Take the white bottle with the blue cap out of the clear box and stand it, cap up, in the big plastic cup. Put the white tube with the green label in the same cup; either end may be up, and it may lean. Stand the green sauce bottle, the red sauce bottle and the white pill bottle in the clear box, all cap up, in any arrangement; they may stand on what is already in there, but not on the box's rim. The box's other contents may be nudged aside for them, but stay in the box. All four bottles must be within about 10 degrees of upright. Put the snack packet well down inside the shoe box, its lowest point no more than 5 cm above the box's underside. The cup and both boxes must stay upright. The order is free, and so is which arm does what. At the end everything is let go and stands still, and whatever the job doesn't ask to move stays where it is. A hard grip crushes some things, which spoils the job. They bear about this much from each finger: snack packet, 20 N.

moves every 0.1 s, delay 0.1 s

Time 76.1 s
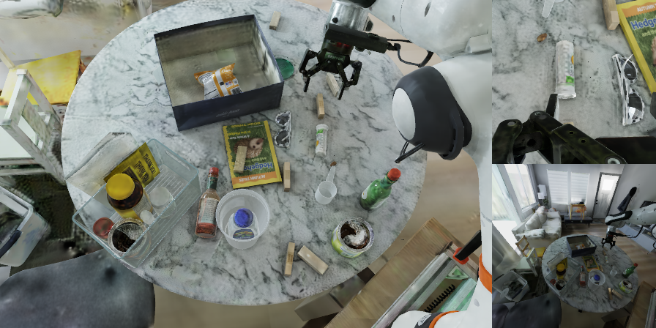C562 R551686393481579442402488514087e574588322

R518520497495501489500
R514511501497501491500
R512505503498501491500
R511502505499501492500
R510501505499501492500
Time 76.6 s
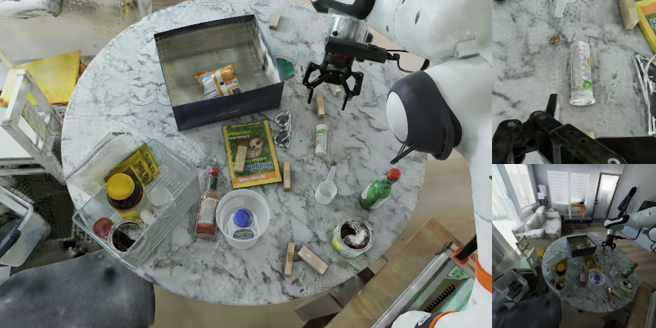C562 R554692391484577439402492515087e574591324

R510501505499501492500
R510501505499501492500
R508501505499500494500
R505501506500500496500
R502501505
R500501504
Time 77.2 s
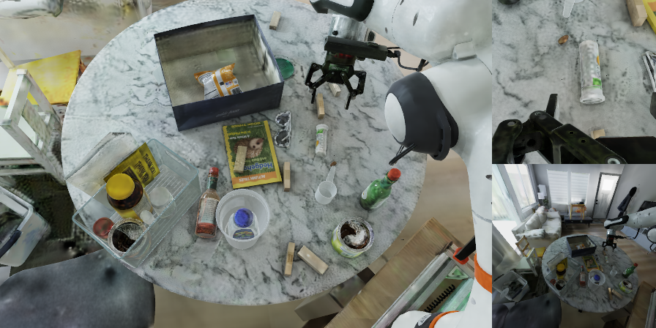C562 R557692391488578438401498516087e574592324

hold
hold
hold
hold
hold
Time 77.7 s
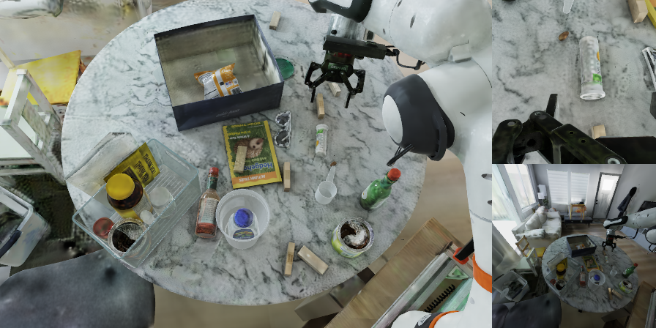C562 R557693392489578438401499516087e574594325

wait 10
R499505497498499501462
R499512495496499501462
R499528491492499502464
R498543490488498502474
R497549492488498503484
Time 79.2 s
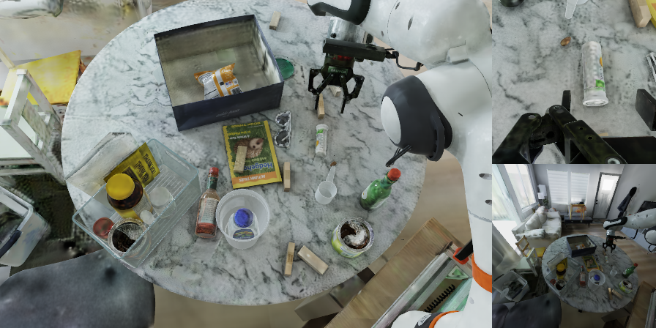C562 R557695389490575435401500515060e574596326

R496551495489499504494
R497540500492500504500
R497528504495501504500
R496514507497501504500
R495505508499502504500
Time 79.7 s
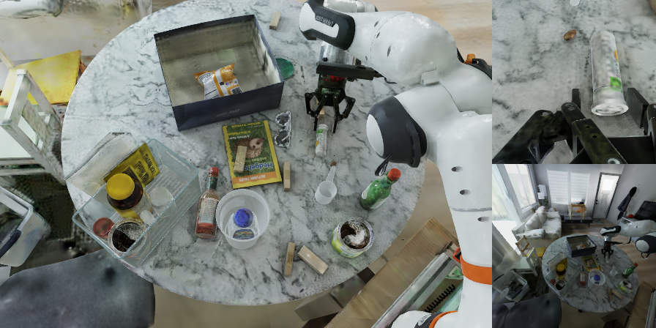C562 R557710384491566426401501513049e575612330

R494501508500502503500
R494500507500502503500
R495500506500503503500
R495502505500503503500
R496503504500503503500
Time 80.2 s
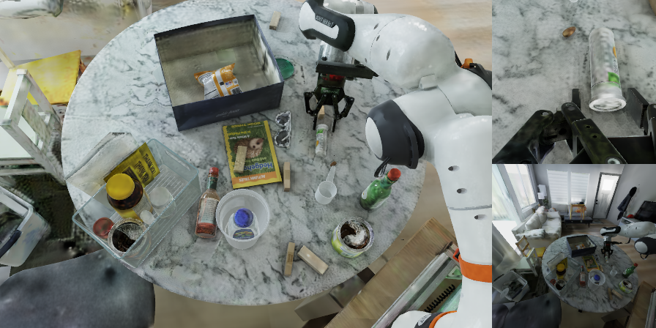C562 R557710386491566425401500512049e576615331

R497503503499502502500
R498501502
R498500502
R498500501
R498499500
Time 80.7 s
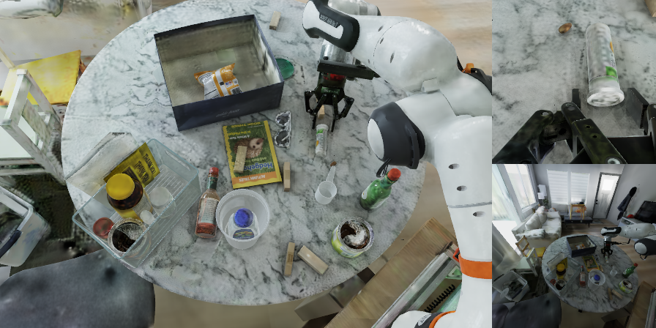C562 R556711387488565425401498514049e578618331

hold
hold
hold
hold
R501500499500500499460
R501500499500500499460
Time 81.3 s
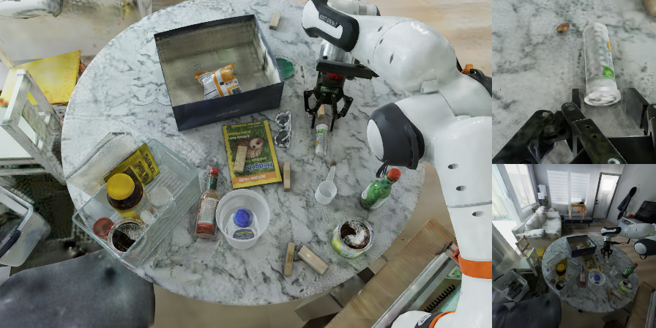C562 R556711387488565425401498514048e578618332

R501500499500500499460
R501500499500500500463
R501500499500500500467
R501500499500500500467
R501500499500500500467
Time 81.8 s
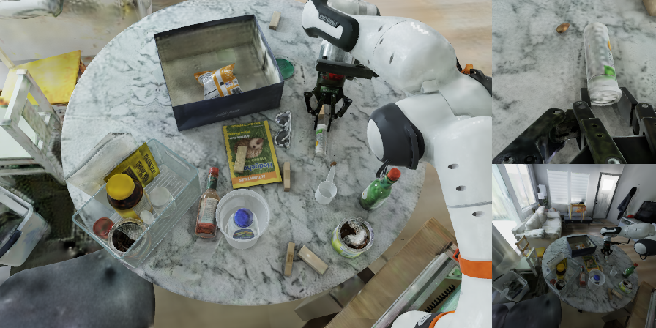C562 R556711387488565425401498515033e578618332

hold
hold
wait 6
R499494500
R499489501
R496473498505499501490
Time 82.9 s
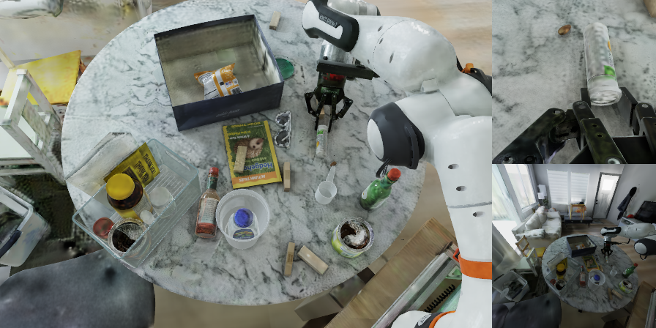C562 R556710386488565425401499515033e577616331

R493459495509499501490
R485448485515499502490
R485451480514499502490
R479445465518498502490
R476448449521498502490
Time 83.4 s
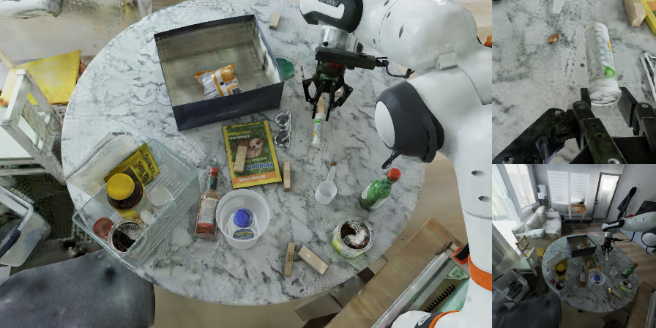C562 R551697388487575435401496514033e573596324

R483463451517497502490
R483465431518497501490
R486475418521497499490
R479471421529496498490
R473463414533496497490
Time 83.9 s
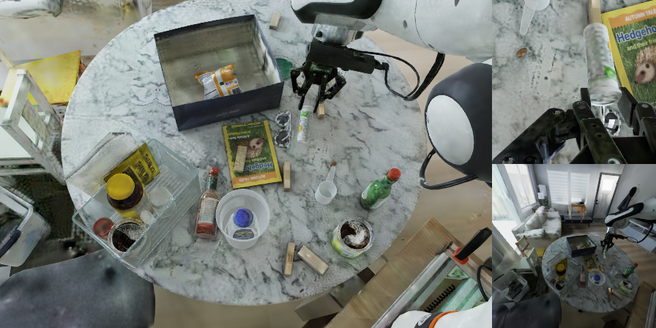C562 R538679381485592463401488510033e572564300

R471463407535496497490
R472468402535496496490
R472473405536495496490
R468470416537495496490
R460459432539495497490
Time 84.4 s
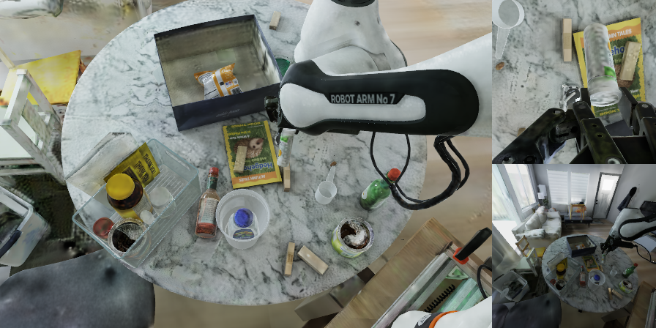C562 R523665354491599506400491501033e587544264

R456454444538496498490
R457454453536496498490
R461461464530497498490
R464468471526498499490
R469478481521499499490
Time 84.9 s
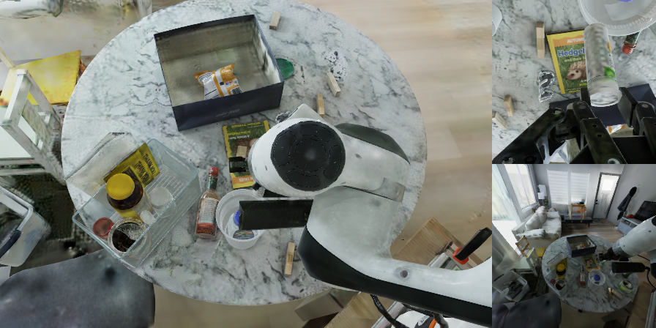C562 R507654329494590544400497493033e597543241

R473486488518499498490
R479491497513500498490
R483494503510500498490
R486492508507500499490
R487491510505499499490
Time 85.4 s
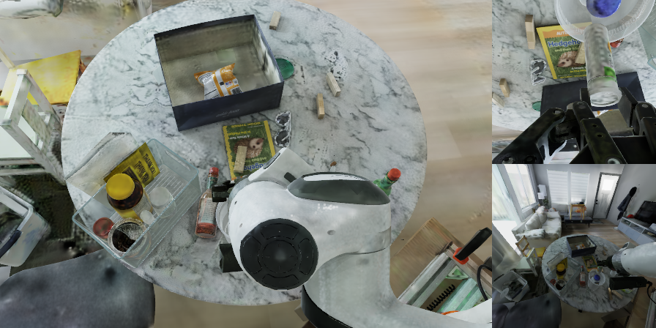C562 R502654322495582557400499493033e595544234

R486491510504499499490
R486490509504499499490
R485490509504498499490
R485490508504498499490
R486491508503499500490
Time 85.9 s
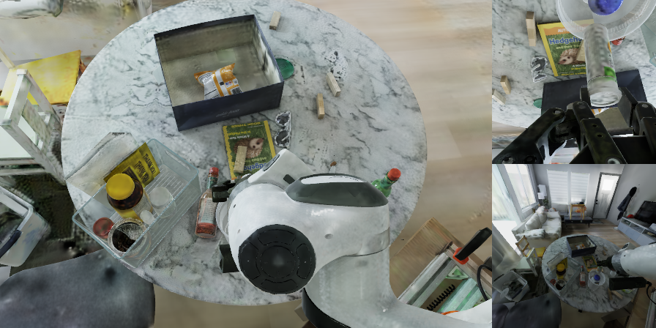C562 R502653322495581559400500492033e594544234

R488494506
R492497504
R496499502
hold
hold
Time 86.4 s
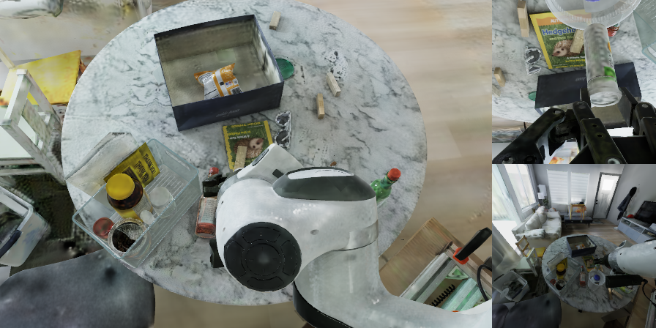C562 R498652324495580560400500492033e592544235

R502500499
R502500499
R502499499
R502500499
R502500499
R502500499
R502500499
R502500499
R502500499
R502499499
R501499499
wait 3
